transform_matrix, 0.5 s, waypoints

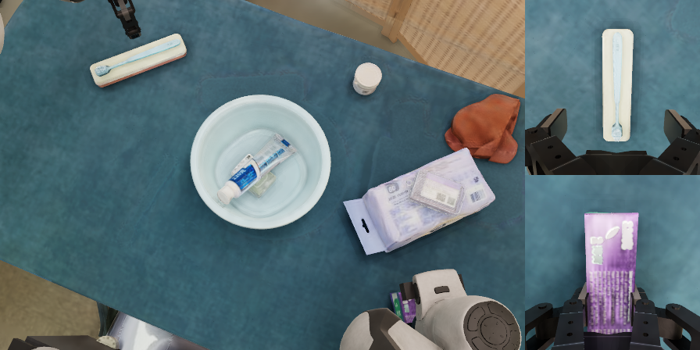R 338 -324 46, 0 0 -100, 51 -86 0, 30. L 657 361 173, 0 1 -100, -70 -71 -1, 85. Camera 234 -77 1030, 26 11 -96, 38 -93 0
right matrix: 0.861 0.509 0.002 0.338 0.509 -0.861 0.001 -0.324 0.002 0.000 -1.000 0.046; gripper: 0.030
left matrix: 0.709 -0.705 0.003 0.657 -0.705 -0.709 0.006 0.361 -0.003 -0.006 -1.000 0.173; gripper: 0.085

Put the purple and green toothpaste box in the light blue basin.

right matrix: 0.808 0.588 -0.035 0.347 0.589 -0.808 0.024 -0.309 -0.014 -0.040 -0.999 0.129; gripper: 0.000
left matrix: 0.710 -0.704 0.002 0.657 -0.704 -0.710 0.008 0.361 -0.004 -0.007 -1.000 0.173
